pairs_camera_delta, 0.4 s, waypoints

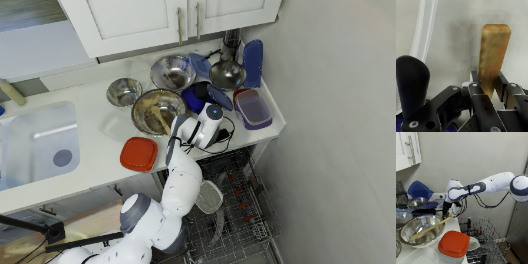R 7 -7 1306, -17 20 97, -88 41 -24, 24. Camera 1187, 1 -46 -89

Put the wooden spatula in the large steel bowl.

position x=+33 y=+144 z=-89 rotation rx=-1.0 ry=+1.0 rz=-0.1 grip=-23
